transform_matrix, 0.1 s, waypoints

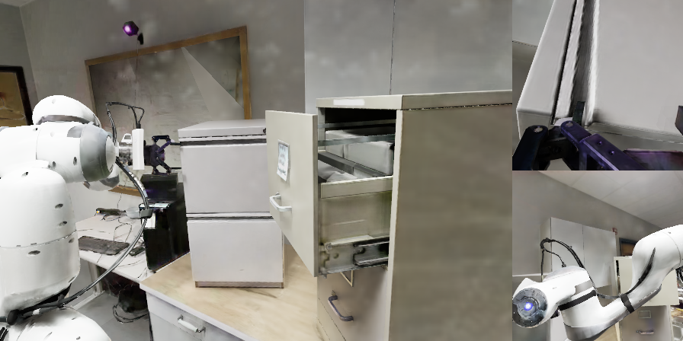R 611 293 581, 86 -49 -15, -24 -12 -96, 87. Camera -166 -561 772, 81 54 -23, 55 -84 -5
matrix: -0.449 -0.239 0.861 0.611 -0.865 -0.125 -0.485 0.293 0.223 -0.963 -0.151 0.581; gripper: 0.087

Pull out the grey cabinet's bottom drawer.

matrix: -0.427 -0.244 0.871 0.567 -0.876 -0.127 -0.465 0.299 0.224 -0.961 -0.159 0.580; gripper: 0.088
